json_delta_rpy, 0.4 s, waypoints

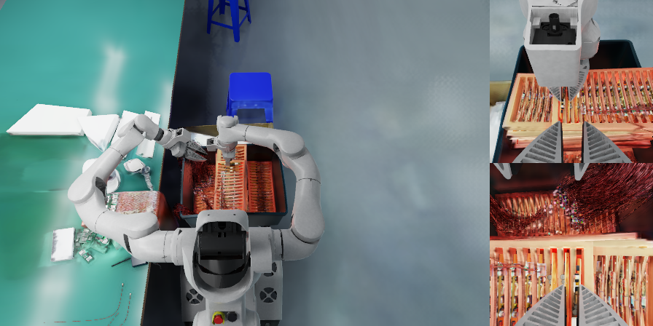R 514 14 -74, 1 3 -100, 100 -1 1, 13. L 500 126 18, -1 -68 -74, -100 2 0, 23. Camera -178 -40 1203, 48 -2 -88, -2 -100 2

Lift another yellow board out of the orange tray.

{"right": {"position": {"x": -4.3, "y": 4.1, "z": -16.6}, "rotation": {"roll": 0.2, "pitch": 0.5, "yaw": -0.1}}, "left": {"grip": 0.20}}
